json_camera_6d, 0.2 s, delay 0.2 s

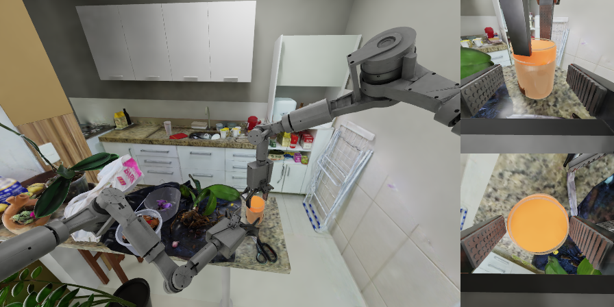R 112 209 667, 0 89 46, -87 23 -43, 77. L 77 248 638, 60 -17 78, 79 30 -54, 78. Base. Camera 594, 1 -88 -47
{"right": {"position": [0.112, 0.209, 0.667], "rotation": [0.487, 0.401, -0.776, -0.873, 0.225, -0.432], "gripper": 0.077}, "left": {"position": [0.077, 0.248, 0.638], "rotation": [0.140, -0.940, -0.311, 0.789, 0.295, -0.538], "gripper": 0.078}, "base": [0.000, 0.000, 0.000]}

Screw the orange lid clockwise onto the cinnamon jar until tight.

{"right": {"position": [0.121, 0.172, 0.647], "rotation": [0.480, 0.415, -0.773, -0.877, 0.221, -0.426], "gripper": 0.080}, "left": {"position": [0.069, 0.220, 0.612], "rotation": [0.133, -0.941, -0.313, 0.789, 0.291, -0.542], "gripper": 0.081}, "base": [0.000, 0.000, 0.000]}
